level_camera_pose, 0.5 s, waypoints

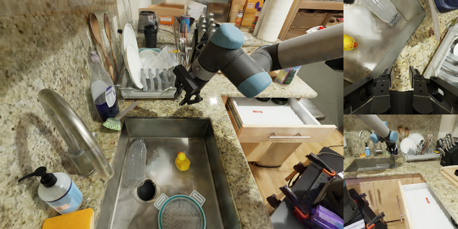R 48 390 518, -36 89 27, -57 -44 69, 28. Camera 678, 3 68 74, 100 -4 0
R512597380464589527443456569028

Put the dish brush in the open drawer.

R467604377453585522423448537028
